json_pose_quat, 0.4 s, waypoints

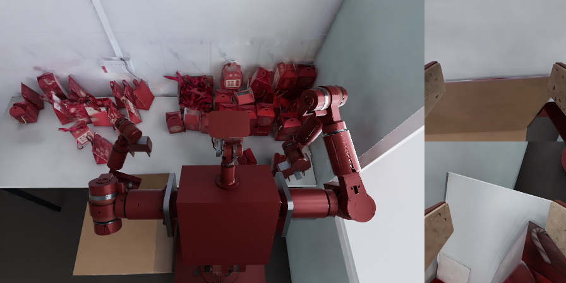R 228 -370 93, -12 -35 -93, -27 91 -31, 66. L 338 400 127, 0 -1 -100, -3 -100 1, 74. Camera -196 43 1245, 47 0 -88, -1 -100 0
{"right": {"position": [0.228, -0.370, 0.093], "rotation": [0.081, 0.124, -0.974, 0.170], "gripper": 0.066}, "left": {"position": [0.338, 0.400, 0.127], "rotation": [0.007, 1.000, -0.014, 0.000], "gripper": 0.074}}

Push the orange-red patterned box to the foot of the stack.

{"right": {"position": [0.226, -0.357, 0.063], "rotation": [0.082, 0.263, -0.950, 0.148]}}
